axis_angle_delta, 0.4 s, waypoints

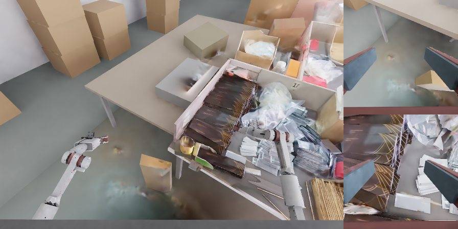R 691 -424 149, 62 -6 -79, -32 -93 -18, 78. L 648 411 159, 75 3 -66, 3 -100 0, 78. Base. Camera 115 -2 955, 66 0 -75, 0 -100 0

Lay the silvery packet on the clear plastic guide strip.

right position: -1.6 -2.8 -2.7; rotation: 0.42 0.30 -0.86 24.2
left position: 0.0 0.0 0.0
base: 0.0 0.0 0.0
